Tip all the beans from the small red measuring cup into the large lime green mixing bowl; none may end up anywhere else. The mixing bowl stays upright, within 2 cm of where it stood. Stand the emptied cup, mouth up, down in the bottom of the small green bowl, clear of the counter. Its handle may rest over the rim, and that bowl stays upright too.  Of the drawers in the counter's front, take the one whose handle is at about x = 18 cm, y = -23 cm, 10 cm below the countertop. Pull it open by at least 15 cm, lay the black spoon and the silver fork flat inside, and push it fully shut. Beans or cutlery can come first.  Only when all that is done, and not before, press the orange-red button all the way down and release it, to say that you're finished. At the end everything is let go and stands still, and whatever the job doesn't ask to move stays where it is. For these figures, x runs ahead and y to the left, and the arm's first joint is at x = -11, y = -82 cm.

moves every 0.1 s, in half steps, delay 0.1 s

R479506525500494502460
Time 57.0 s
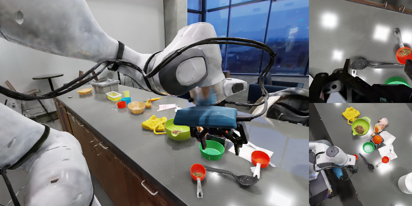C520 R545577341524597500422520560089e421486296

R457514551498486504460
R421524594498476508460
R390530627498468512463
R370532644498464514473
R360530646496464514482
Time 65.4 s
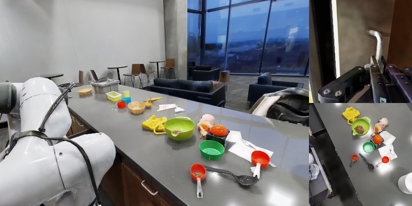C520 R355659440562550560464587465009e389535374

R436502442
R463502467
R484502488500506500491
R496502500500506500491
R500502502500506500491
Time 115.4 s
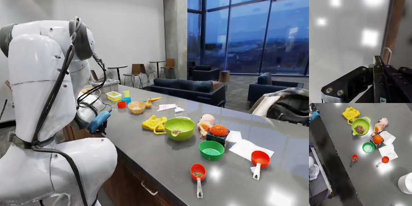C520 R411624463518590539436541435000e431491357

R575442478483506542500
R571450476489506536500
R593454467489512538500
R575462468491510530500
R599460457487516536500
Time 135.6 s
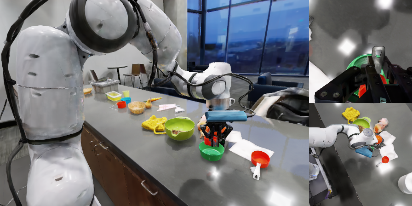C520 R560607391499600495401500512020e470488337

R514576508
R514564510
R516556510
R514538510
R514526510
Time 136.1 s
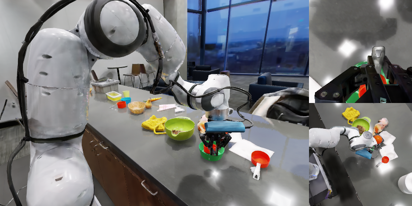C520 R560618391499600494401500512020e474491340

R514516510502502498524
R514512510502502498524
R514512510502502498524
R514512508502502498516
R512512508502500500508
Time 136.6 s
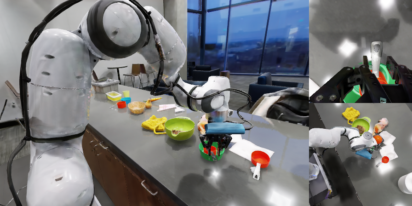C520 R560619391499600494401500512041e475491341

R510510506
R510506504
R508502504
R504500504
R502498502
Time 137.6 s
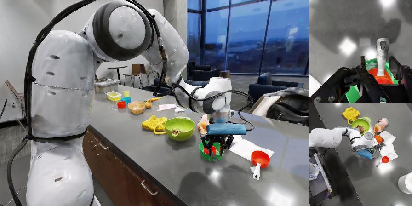C520 R563620393500600496401500512045e476492342

R505372526500512500500
R518358557500524500460
R530358583502532500460
R547386617502538500460
R560416642500540502468
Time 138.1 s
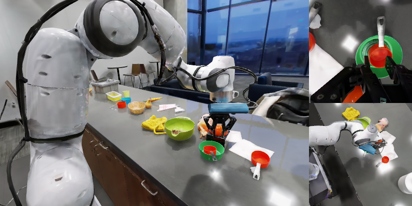C520 R568598402501600499402501521028e474491341

R566472644498540502477
R570518638496536504486
R561554610496532504495
R554570587496528504500
R537552553494522502500
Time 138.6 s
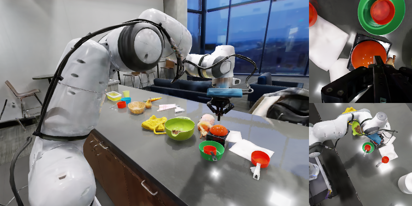C520 R578593425501600502408500539000e483501351

R519526531494516502500
R508504514494510500500
R498490506494508500500
R494488502494508500500
R492492500494508500500
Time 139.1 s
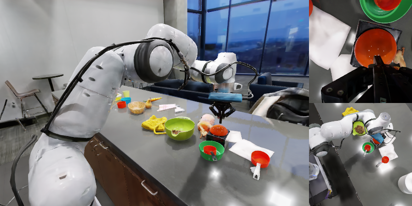C520 R582599430500600502410500543000e489508357

R494496500494506500500
R498500496
R502502494
R504504494
R504504494
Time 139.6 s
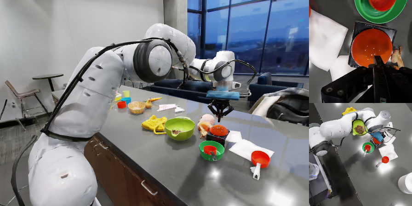C520 R581598431500600500411500546000e488508358

R504502496
hold
hold
hold
hold
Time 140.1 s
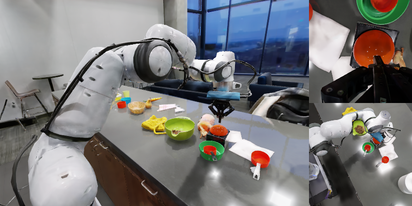C520 R581598430500600499411501546000e488509358

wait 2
R498506500
R496512498
R496516498
R496520498
R496522498
R496520498
R496522498
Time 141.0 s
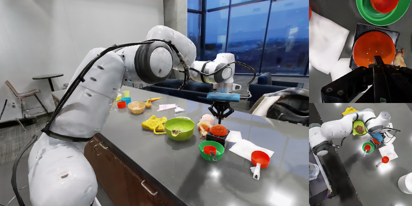C520 R581600430499600498411500546000e489509358

R498522500
R498522500
R498524500
R498524502
R498522502
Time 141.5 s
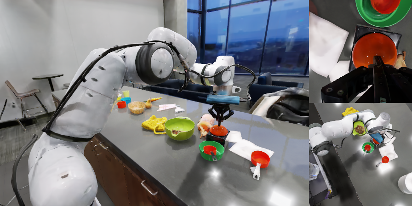C520 R581603429499600497411500546000e489510359

R498522502
R498526500
R498530500
R498534500
R498536500
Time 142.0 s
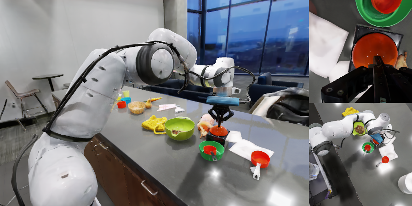C520 R581605430499600498411500546000e489510359

R498540500
R498546500
R500500500500500500500
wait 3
R498470498
R498434498
R498398498500500500540
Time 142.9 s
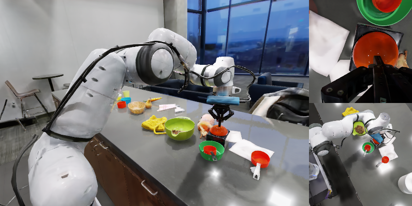C520 R581603430500600498411501546000e489510359

R498370498500500500540
R496370498502500500540
R494380496502500500540
R496422496502500500540
R498460494500500500540
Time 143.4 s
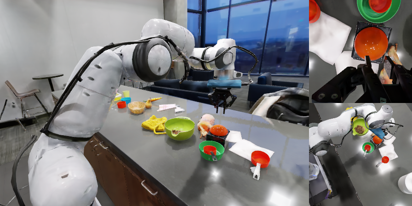C520 R581583431500600498411501546034e488508357

R498486494500500502540
R498498494500500502540
R500498496500500500534
R502498498502500500525
R502498498502500500516
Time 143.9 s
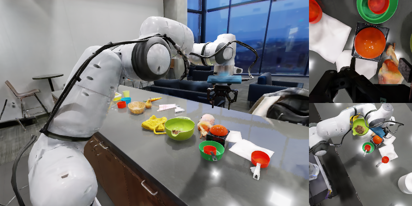C520 R581580430500600497411501546077e487507357

R502498498502500500507
hold
hold
hold
R498498502
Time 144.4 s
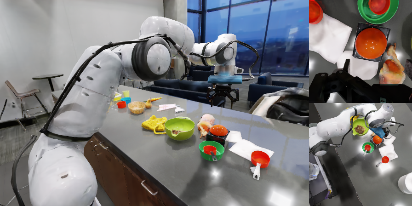C520 R581580430500600497411501546089e487507357

R498498502
R498498502
R498498502
R498498502
R498498502
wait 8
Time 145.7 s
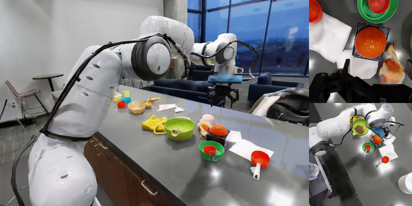C520 R581580430500600498411501546089e487507357

hold
hold
hold
hold
hold
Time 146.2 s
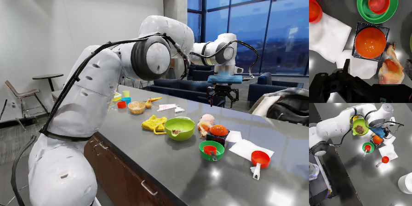C520 R581580430500600498411501546089e487507356

hold
hold
hold
hold
hold
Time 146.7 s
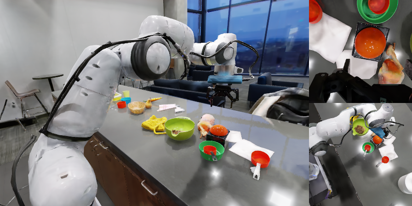C520 R581580430500600498411501546089e487507356

hold
hold
hold
hold
hold
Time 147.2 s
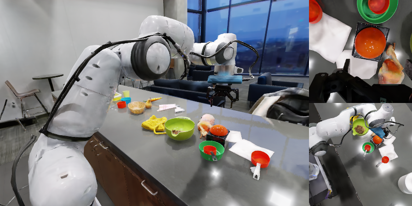C520 R581580430500600498411501546089e487507356

done
